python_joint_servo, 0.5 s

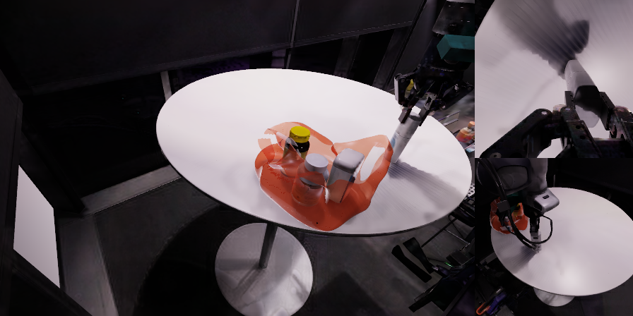R joints -10 6 3 -146 3 150 38, 451 -62 113, 0 0 -100, 73 69 0, 30. Camera 282 521 350, 64 -44 -63, -54 -84 4
arm.servo_j([-0.173, 0.107, 0.046, -2.547, 0.055, 2.615, 0.656])
arm.gripper.move(0.030)

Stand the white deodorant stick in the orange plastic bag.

arm.servo_j([-0.157, -0.090, 0.055, -2.510, 0.057, 2.386, 0.828])
arm.gripper.move(0.000)
